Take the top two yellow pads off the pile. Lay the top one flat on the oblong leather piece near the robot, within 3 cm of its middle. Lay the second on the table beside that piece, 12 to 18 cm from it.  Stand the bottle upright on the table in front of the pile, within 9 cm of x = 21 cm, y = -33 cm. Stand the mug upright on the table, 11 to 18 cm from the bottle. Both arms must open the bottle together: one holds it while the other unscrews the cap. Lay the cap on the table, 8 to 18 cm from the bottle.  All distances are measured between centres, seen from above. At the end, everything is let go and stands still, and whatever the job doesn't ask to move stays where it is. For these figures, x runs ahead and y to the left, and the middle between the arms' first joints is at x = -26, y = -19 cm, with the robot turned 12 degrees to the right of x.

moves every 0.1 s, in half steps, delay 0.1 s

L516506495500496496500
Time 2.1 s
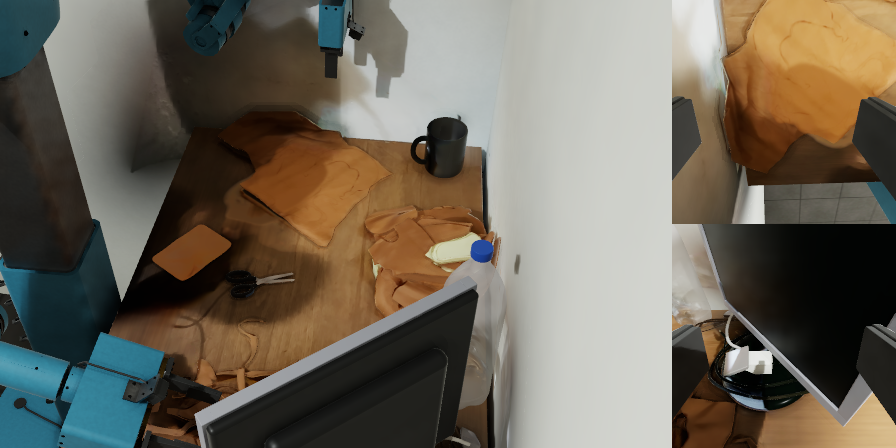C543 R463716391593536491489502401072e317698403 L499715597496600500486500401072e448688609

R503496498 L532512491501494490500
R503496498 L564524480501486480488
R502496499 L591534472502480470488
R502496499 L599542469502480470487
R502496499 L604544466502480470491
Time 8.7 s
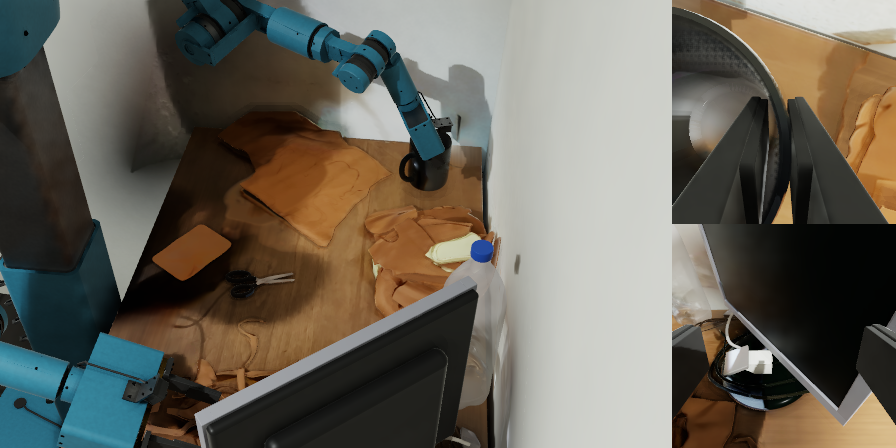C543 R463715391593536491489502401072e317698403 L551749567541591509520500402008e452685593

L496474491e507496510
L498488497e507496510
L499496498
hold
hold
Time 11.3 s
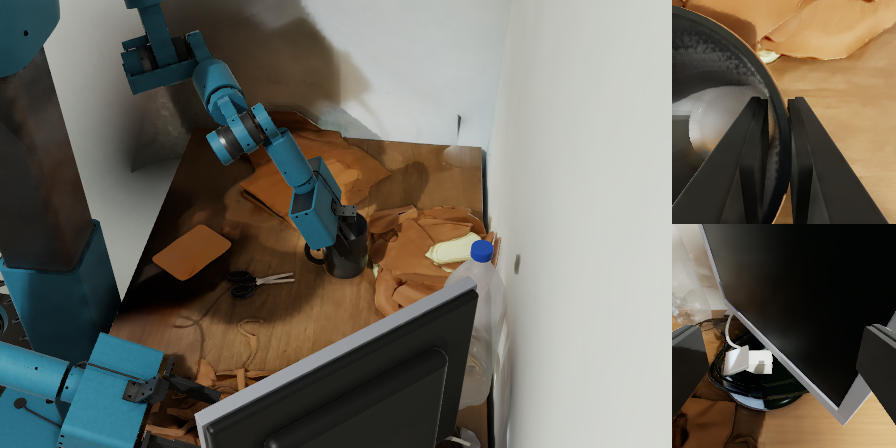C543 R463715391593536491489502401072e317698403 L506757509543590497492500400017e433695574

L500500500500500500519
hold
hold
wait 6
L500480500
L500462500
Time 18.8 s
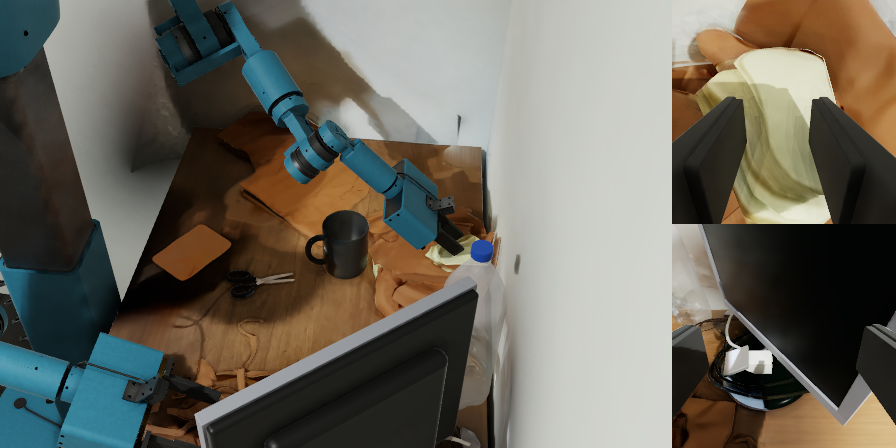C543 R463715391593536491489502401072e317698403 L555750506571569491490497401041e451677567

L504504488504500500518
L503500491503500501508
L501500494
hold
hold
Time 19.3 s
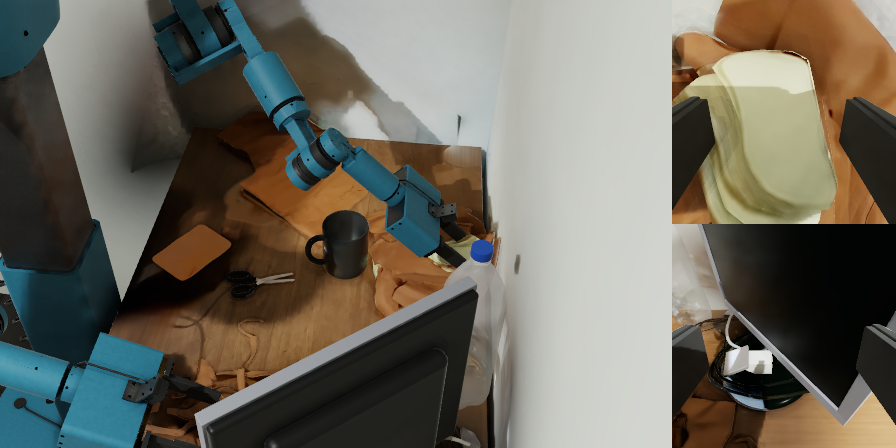C543 R463715391593536491489502401072e317698403 L556751504571569492490499401059e453672561

hold
L502502499
L503508498
L504508495
L504506495
L503502498
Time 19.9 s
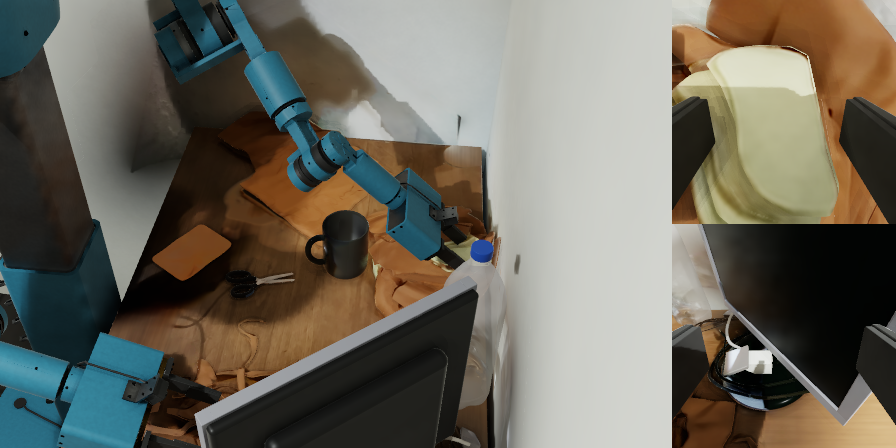C543 R463715391593536491489502401072e317698403 L556752503571570492490499401059e454670559

hold
hold
hold
L500498500502504499500
L501496497504508500500
L500498496504508500492
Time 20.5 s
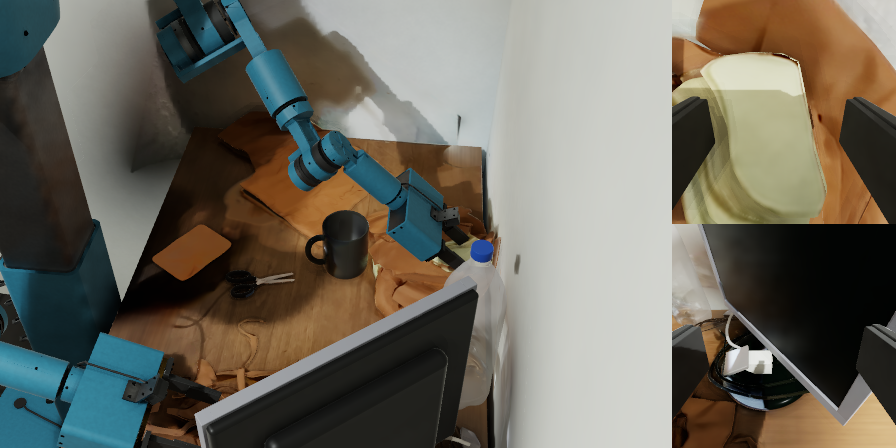C543 R463715391593536491489502401072e317698403 L556751501571569491487500401059e454669559

L501498497506510498492
L502502499504506500495
L503504501e493500490
L502502499e496500493
L502502499
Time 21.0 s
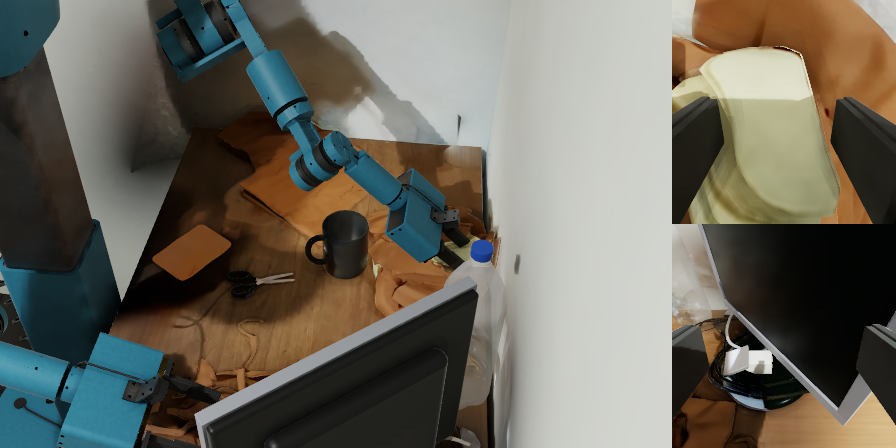C543 R463715391593536491489502401072e317698403 L557752501571570490483503402051e454668559

hold
hold
hold
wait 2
L500502500
L500502500500500500493
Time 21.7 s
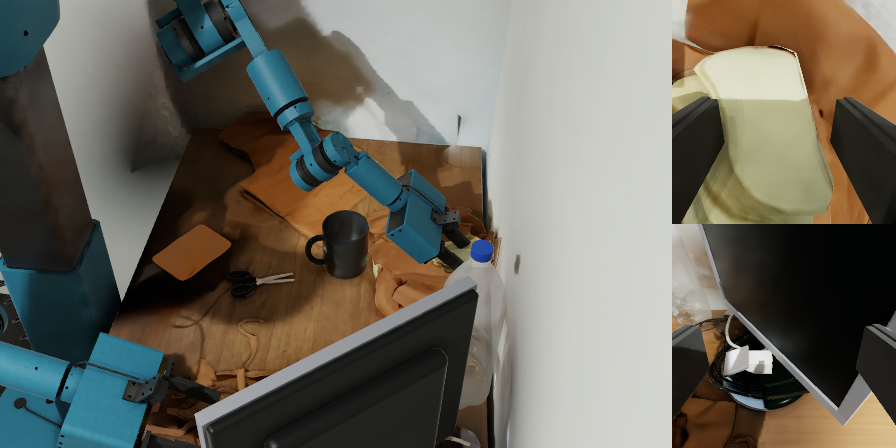C543 R463715391593536491489502401072e317698403 L557753501571570490483503402051e455668558

L500500500500500500493
L500500500500500500485
L500502500500500500485
L500500500499500498485
L500500500500500500493
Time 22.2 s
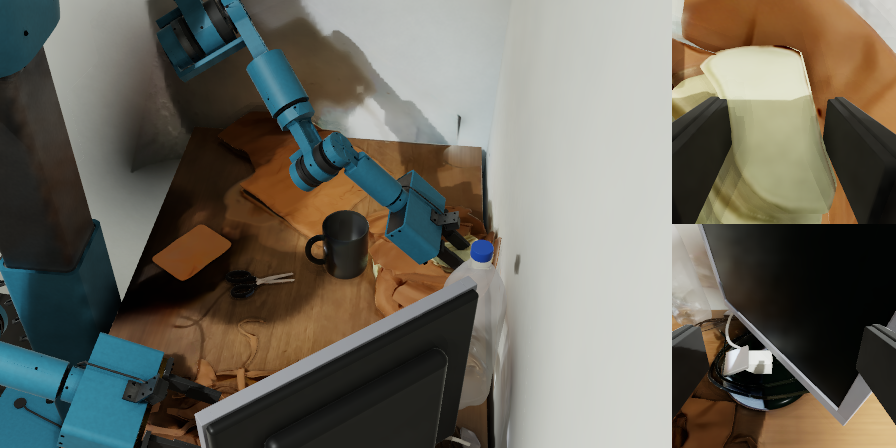C543 R463715391593536491489502401072e317698403 L557752501572569490483503402043e455668559

L500502500500500500493
L496486500500500500493
L491472501
L494484502e489528519
Le488514500
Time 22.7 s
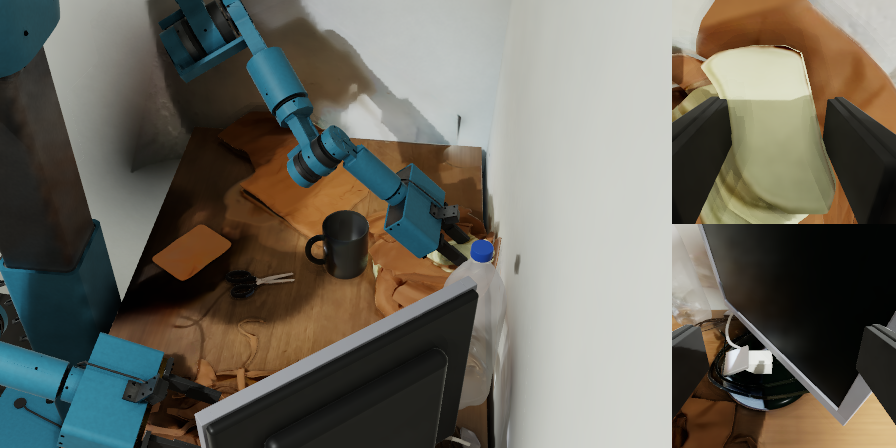C543 R463715391593536491489502401072e317698403 L557748502572569490482504402043e454671563

hold
hold
hold
L491490501499500498507
L483478504
L453464512498502501500
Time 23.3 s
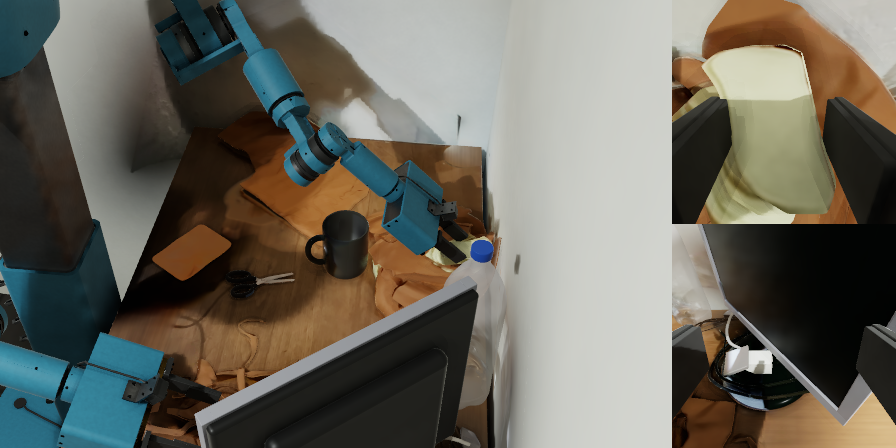C543 R463715391593536491489502401072e317698403 L554746502572569490483503402043e450678568

L425454525498504501500
L397474536498510501500
L378492543498514501500e412592585
L370500546498512501500e396586575
L368504547497510502500
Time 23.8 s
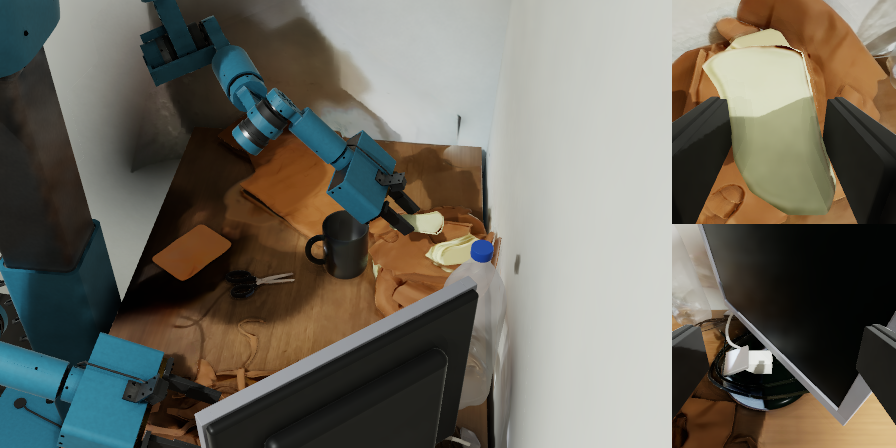C543 R463715391593536491489502401072e317698403 L527738511570569483474502403043e434697588

L369504544498512501500
L370504546498512501500e376554552
L369508544498510501500e357550538
L365512545498506504500
L367514541499506503500
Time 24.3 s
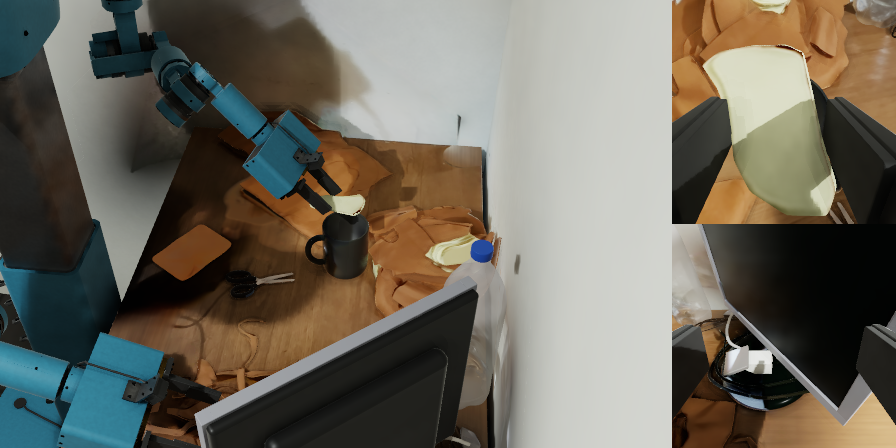C543 R463715391593536491489502401072e317698403 L492738523568569475465500406043e402710602

L368518535498506501500e355512537
L370532520499506503500e337504517
L372546509
L376552499
L379554493e360470500
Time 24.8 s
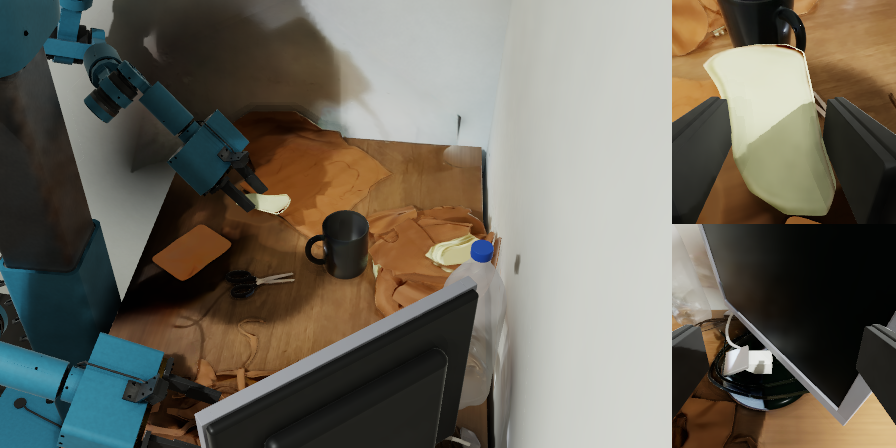C543 R463715391593536491489502401072e317698403 L458746528567569472462500407043e368710610

L379556493e354460492
L377558494
L406564494
L430572495e437470491
L463554498e449476480
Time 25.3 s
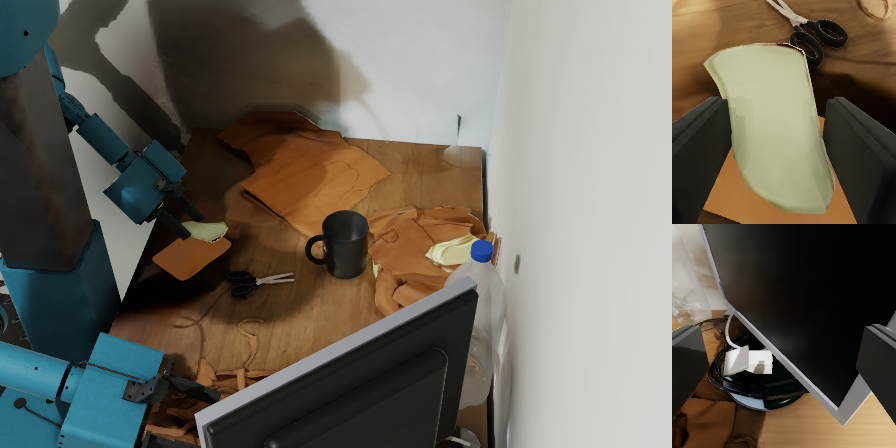C543 R463715391593536491489502401072e317698403 L432763526567569472461500408042e344703611

L483538504
L497516502
L498504501
hold
hold
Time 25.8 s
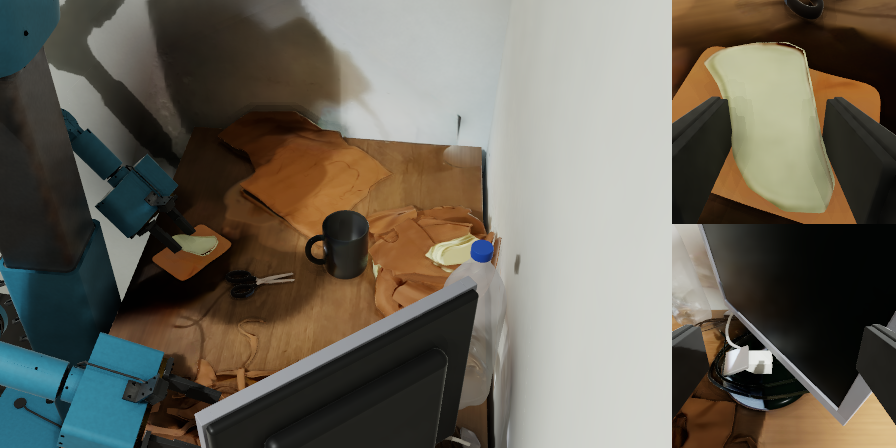C543 R463715391593536491489502401072e317698403 L429768526566570472461500408042e339701609

L499504498
L499508498
L500514500
L500518500e489494486
L500516500e485492484
L498512501
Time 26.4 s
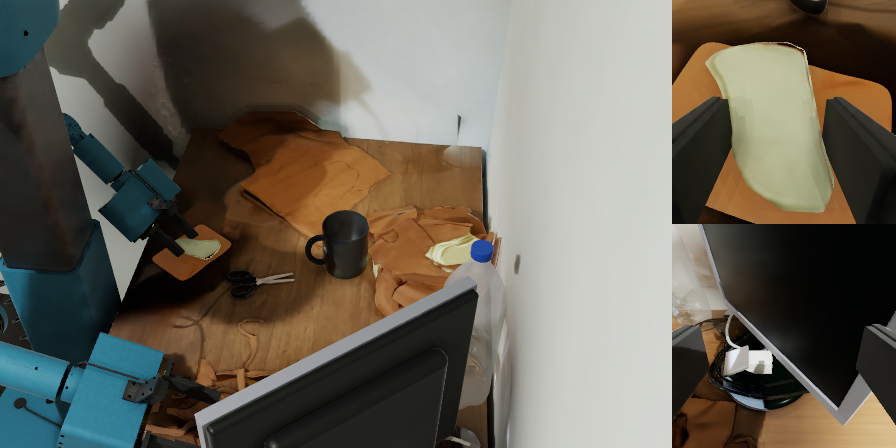C543 R463715391593536491489502401072e317698403 L430771526566569472461500408042e338700608

L500504500500500500520
L500500500500500500520
L500500500500500500509
hold
hold
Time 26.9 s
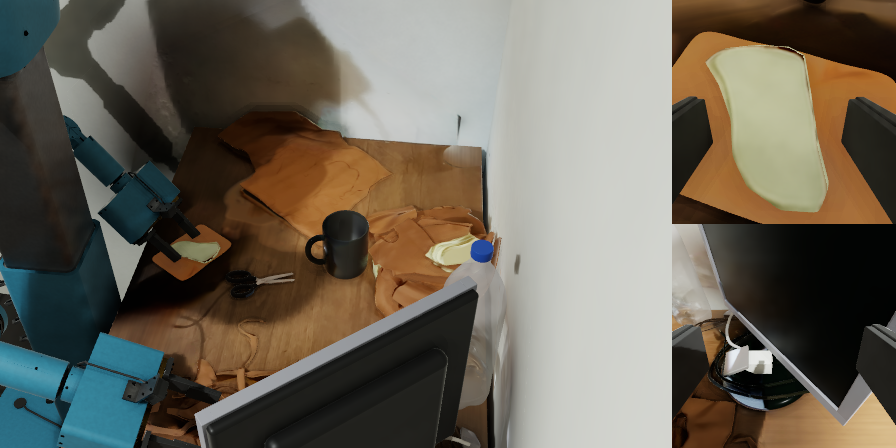C543 R463715391593536491489502401072e317698403 L429772526566570472461500408062e338700607

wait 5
L502484499
L503470501
L521442503
L540418503
L580424503497500499504
L614436503e566534466
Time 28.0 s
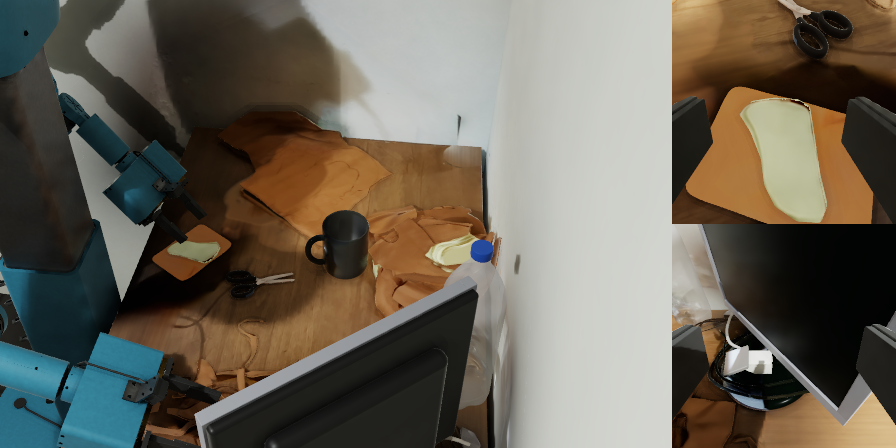C543 R463715391593536491489502401072e317698403 L439757527566570472461500408064e342702605

L628436503499500498505e587538461
L628436503
L632442498499496498500
L635448491498492497500
L637462480496488498500
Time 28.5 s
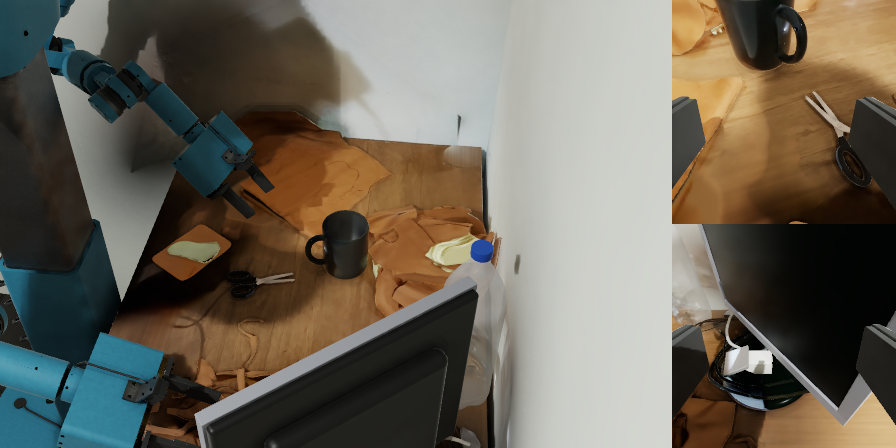C543 R463715391593536491489502401072e317698403 L474742527567569473463500407068e368709594

L638476470497486499500e643506455
L635484462497484499500e648496459
L638490459499482498500
L635494458497480499500
L634492456496480500500e636460457
